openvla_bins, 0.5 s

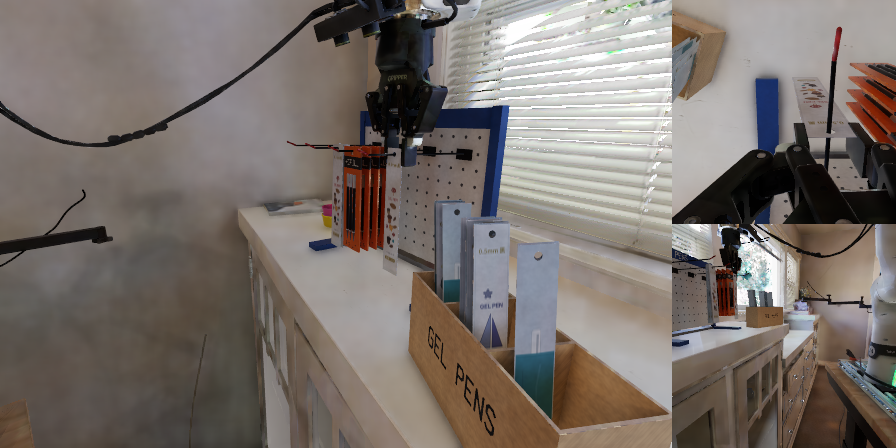R 89 -95 508, 0 96 27, -51 -23 83, 33. Camera 272, 0 -96 -27

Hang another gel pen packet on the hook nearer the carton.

128 129 128 128 128 129 143
